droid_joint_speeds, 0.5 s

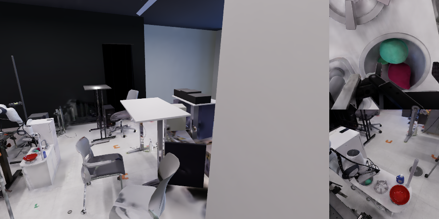R joints 15 73 1 -95 13 171 -71, 557 156 79, 3 6 -100, -96 30 -1, 78. Camera 1701 -2615 1276, 31 91 -26, 95 -32 0

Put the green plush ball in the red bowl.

[0.02, 0.28, -0.01, 0.27, -0.02, 0.10, -0.04, 0.10]
